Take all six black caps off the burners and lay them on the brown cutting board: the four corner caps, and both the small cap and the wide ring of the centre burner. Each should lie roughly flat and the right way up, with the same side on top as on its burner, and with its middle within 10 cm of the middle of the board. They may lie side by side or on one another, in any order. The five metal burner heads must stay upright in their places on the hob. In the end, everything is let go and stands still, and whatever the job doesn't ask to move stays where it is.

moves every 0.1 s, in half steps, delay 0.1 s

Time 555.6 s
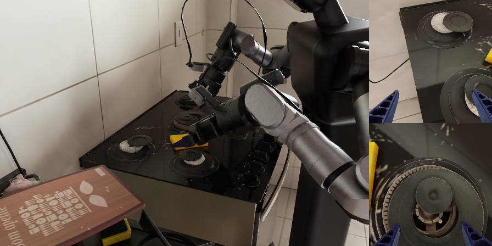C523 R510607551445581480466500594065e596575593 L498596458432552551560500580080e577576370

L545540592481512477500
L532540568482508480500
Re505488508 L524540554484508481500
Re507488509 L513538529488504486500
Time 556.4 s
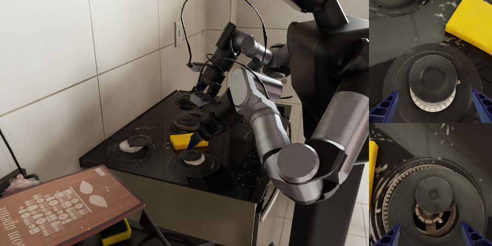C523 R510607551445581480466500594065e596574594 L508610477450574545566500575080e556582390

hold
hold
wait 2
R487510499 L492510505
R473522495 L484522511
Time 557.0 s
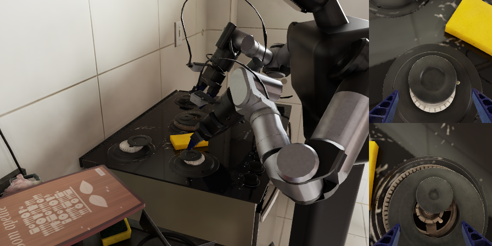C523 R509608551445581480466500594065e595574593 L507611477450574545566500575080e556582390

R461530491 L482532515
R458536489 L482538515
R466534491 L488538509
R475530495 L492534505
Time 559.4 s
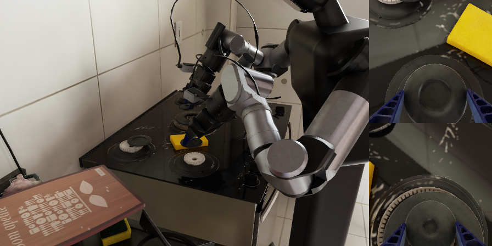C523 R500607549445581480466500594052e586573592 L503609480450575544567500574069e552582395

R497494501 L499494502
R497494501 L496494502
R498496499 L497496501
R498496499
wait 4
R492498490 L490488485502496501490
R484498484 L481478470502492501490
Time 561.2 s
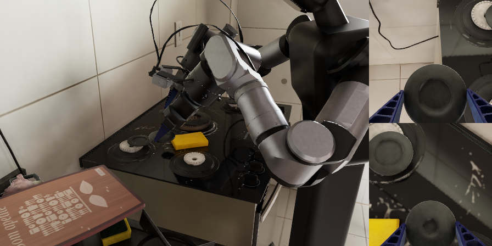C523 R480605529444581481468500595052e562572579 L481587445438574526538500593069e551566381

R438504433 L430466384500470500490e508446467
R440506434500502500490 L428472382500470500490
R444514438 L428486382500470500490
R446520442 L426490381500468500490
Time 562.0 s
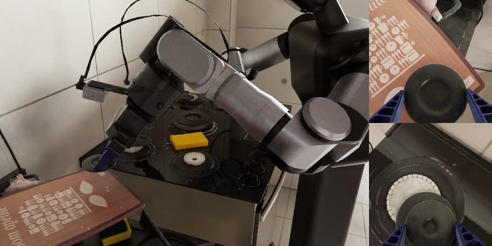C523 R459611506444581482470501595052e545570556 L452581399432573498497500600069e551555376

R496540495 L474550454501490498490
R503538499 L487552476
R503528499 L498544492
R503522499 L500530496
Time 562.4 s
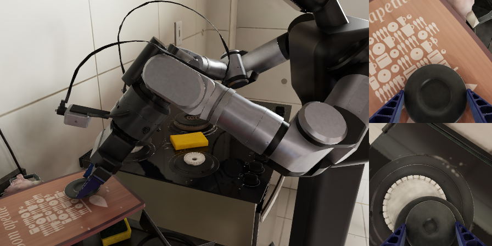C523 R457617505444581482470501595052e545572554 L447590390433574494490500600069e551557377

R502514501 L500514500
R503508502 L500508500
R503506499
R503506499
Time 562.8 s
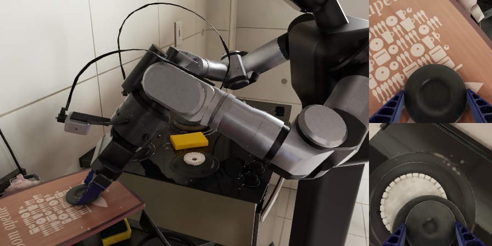C523 R457619505444581482470501595052e545573553 L447592390433574494490500600069e551559377

R502506501
R503506499
R503506499
R503504499
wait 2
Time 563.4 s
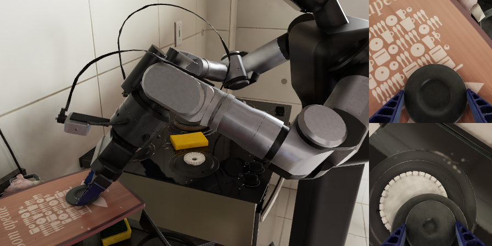C523 R458619505444581482470500595052e546573553 L447592390433574494490500600069e551559378

hold
R500500500500500500515 L500500500500500500514
R500500500500500500515 L500500500500500500514
R500500500500500500510 L500500500500498500510
hold
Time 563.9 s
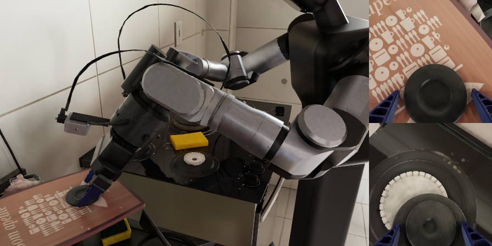C523 R458619505444581482470500595065e546573553 L447592390433574494490500600080e551558378

hold
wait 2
R501480503 L503482502
R502460504 L502462504500502500500
R519438539499504502500 L516442540499512502500
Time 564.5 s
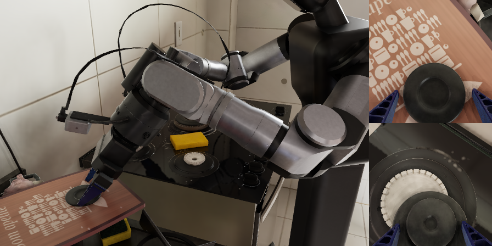C523 R458618505445581482470500595065e546572555 L447591390433574494490500600081e551558378

R538432574499506502500 L533436573500520504500
R554452605500508500528 L544452606500528507465
R563470610500508500528 L551472617499530506465
R569486618500508500517 L558494625500532504477
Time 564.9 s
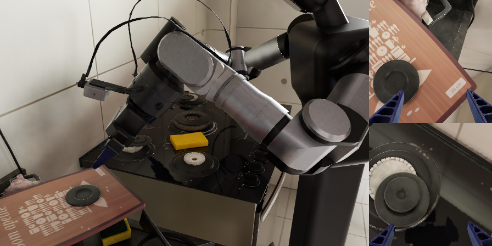C523 R467607521444581484474500597083e551570567 L454580407431572504505500600060e551556377

R570490616499508502500 L557500627500534504494
R578494614500508500500 L558508625501534503500
R583494608500508500500 L557510627501532503500
R588494602501508503500 L558518625501532503500
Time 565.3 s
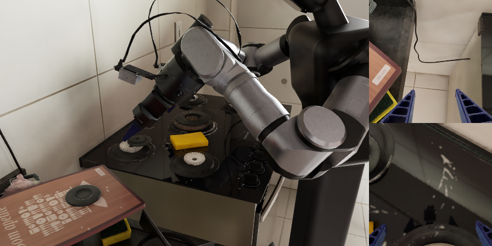C523 R483606545443581488480501598093e569570585 L466580433432570521529500596046e551560379

R595496599502508501500 L558518625501532505500
R602498594500508500500 L557518627503532507500
R604496590500508500500 L557522627502534504500
R611500583502508501500 L556524624502534504500e484540551
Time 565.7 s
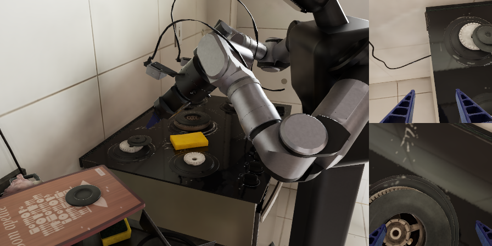C523 R503605564442581490485501599093e594568596 L478584459436568537550500587046e548566385

R613498579502510501500 L556526624502532504500e486542555
R616500574500510500500 L559532624503532502500
R618500575500510500500 L556530624504534505500
R619502574500510500500 L556530624504532505500
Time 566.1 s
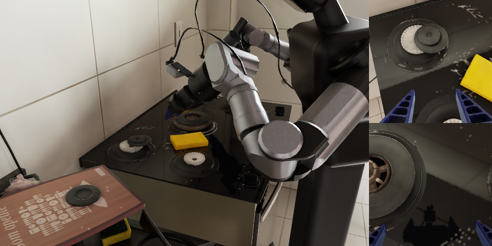C523 R526606579442581494490501599093e622570592 L489590485445565552569500572046e545573396

R618502575502510501500 L557532623503532502500
R614506570500510500500 L555532622503532502500
R609510567500512500500 L552532620503532502500
R589518558500510500500 L554534621503532502500e500526577
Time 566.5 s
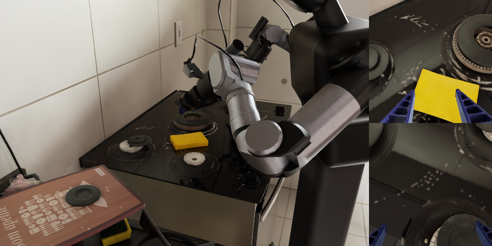C523 R550607593441581497495500600093e644573578 L501596511458562566584500554046e543578409

R573522546500508500500 L552536620503530502500e504524579
R542526527 L551540614503528499500
R518528513 L545542604502528501500
R503518502 L536542584502524501500
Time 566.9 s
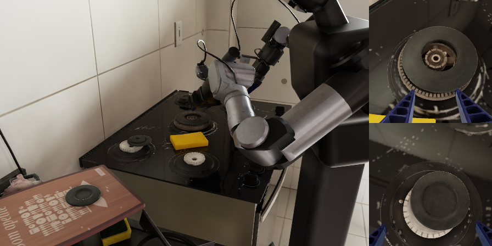C523 R562612601441581500499500600093e652574568 L512603535473560575594500533046e544581423

R500506500 L528544566503518499500
L515542537501510498500
L505538515500506500500e491488499
L499522502e489486491
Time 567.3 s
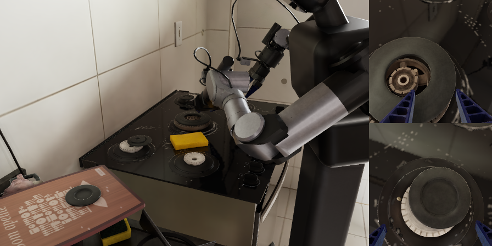C523 R563614601441581499499500600093e652575567 L518611547482558579598500522046e545582431

L495510497
hold
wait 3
R480510507 L501506522
R461520514 L503512541
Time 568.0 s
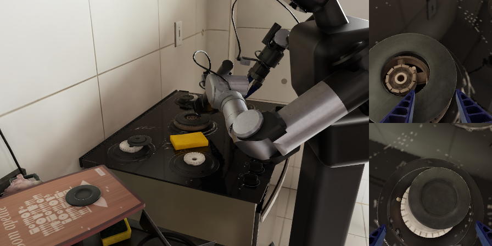C523 R562614601441581500499500600093e651575568 L517613548483559579598501521046e544581431

R456526511 L509520547
R462532510 L504528540e495484532
R478530506 L503528523e489482514
R492522502 L499522506
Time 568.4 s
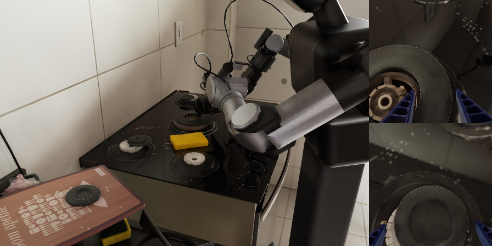C523 R554620604441581500499500600093e646578571 L519617556483558579598500521046e544580437

R498512499 L498512499
L501504498
R501502498498502499477 L503502499501500498479
R503502499499502497477 L501502498501500498479
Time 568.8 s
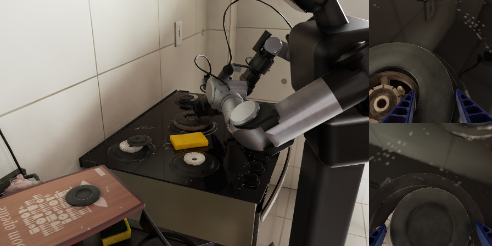C523 R553621604441581500499500600089e646579571 L519619556483558579598501521042e543579438

R503502499501500498487 L500502500500500500488
R503502499501500498489 L498502499500500500489
R503502499498500499489 L499502497498500499489
R503502499498500499489 L501502498498500499489
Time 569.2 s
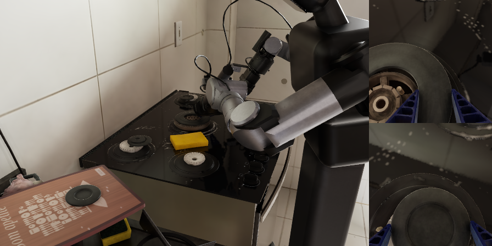C523 R553621604441581500500500600082e646579571 L519619556483558580598500521037e543579438

R503488499 L500488500
R503476499 L500476500
R499454502 L499454502
R498442503 L498436503e473456495
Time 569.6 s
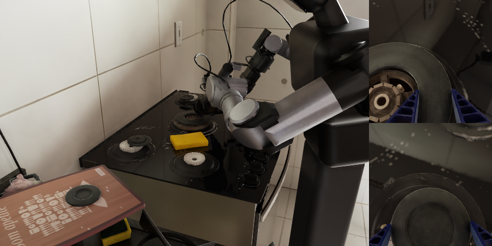C523 R554619603442581499499501600082e645578573 L519617556483560578598500521037e542577438

R500448504 L500440504e471454494
R500458504 L500454504
R501476503 L502474504
R499490502 L500484504
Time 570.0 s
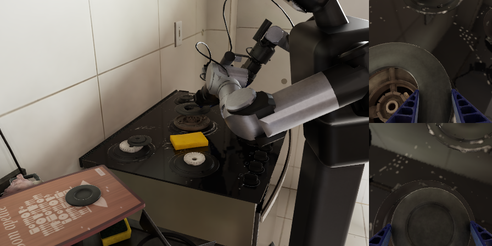C523 R554610604442581499499501600082e645574576 L519609556483560579598500521037e539571437

L501492503
L501492503
L501492503
L500492504
L498492503
L499496502
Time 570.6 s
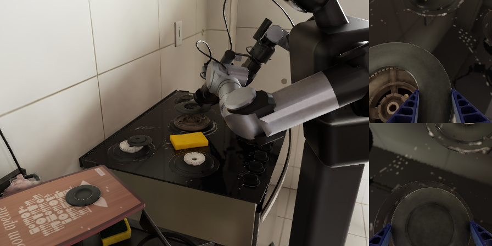C523 R554610604442581499500501600082e645574576 L519608556483559579598500521037e538570437

hold
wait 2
R491498492 L492496486500496500490
R482498483500498500490 L483492469500494500490
R465500465502492501490 L465484435500486500490
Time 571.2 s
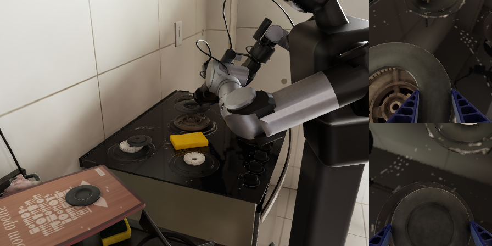C523 R553609603442581499500501600082e644574577 L518606554482559579597500522037e538570435

R453500451500490500490 L453478411501478498490
R438496435500488500490 L443472396500474500490
R431496428502486501490 L444470392500472500490
R428498422500484500490 L441468388502472501490
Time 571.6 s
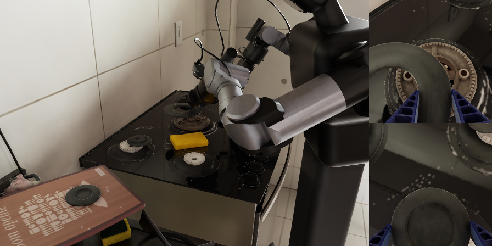C523 R543609593442581496494500600082e638575582 L507602536469559575592500538037e537570421

R426498421500484500490 L442470386502472501490
R425496423500482500490 L440470385500470500490
R428496422500482500490 L439470387500470500490e519502437
R429496425502484501490 L439468387500472500490e522502443
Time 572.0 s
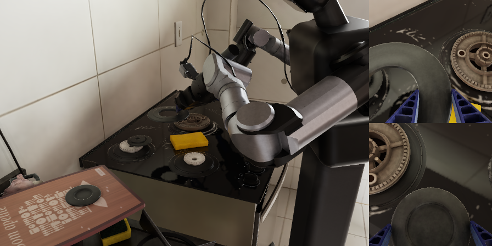C523 R528608577442581490483501599082e623575589 L494595512454559567582500557037e539568405

R430498423500486500490 L439470387500470500490
R433498418500486500490 L438470386500470500490
R435496417502484501490 L439472387500472500490
R443498412500484500490 L437472383500470500490
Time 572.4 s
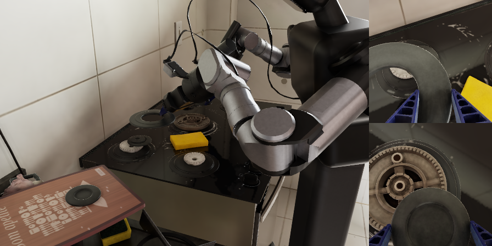C523 R514607561444581484474500597082e605574594 L481589489441559556569500573037e543566394

R447498410500486500490 L439472384500470500490
R454498405502484501490 L437474383500470500490e519494467
R461496402502484501490 L436476380498468499490e518496474
R469498400500486500490 L435482379500468500490
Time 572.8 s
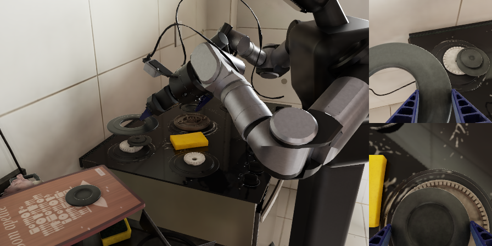C523 R504607543445581479464500593082e586574591 L468583466431558542552500585037e547563385

R475498397500486500490 L435482379500468500490
R487500397500484500490e428496464 L436488380501470498490
R493500395500484500490e433492464 L436488380500470500490
R500500395502484501490 L436490378500468500490
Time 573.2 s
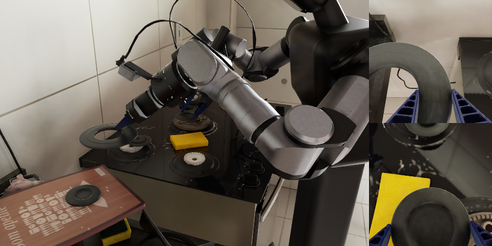C523 R500607522448581473456501590082e571575583 L455579442423558526532500595037e549560381

R507500395502484501490 L436494378498468499490
R513504396500486500490 L435494379500470500490e493498508
R515506397500486500490e447494448 L435494379500470500490e487498513
R515512402502486501490e452488452 L436504380501470498490
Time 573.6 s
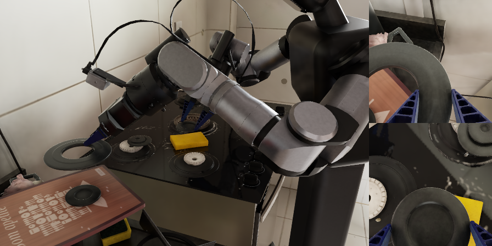C523 R502608501451581468447501585082e559576573 L442578417419558509511501599037e549558380

R510514406501486503490 L435506382500470500490
R512522418500488500490 L440514390500470500490
R509526431500490500490 L445522397501472498490
R506534450502494501490 L456534418501480498490
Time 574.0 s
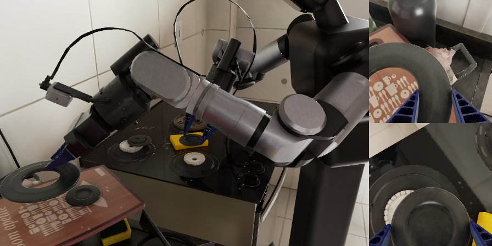C523 R504611483453581464440501580082e552576563 L429580394419558492490500600037e545556384

R504538465e493502484 L466540433500486500490
R501536482e498500499 L483548462500494500490
R499530495 L494546483
R500520500 L499536495
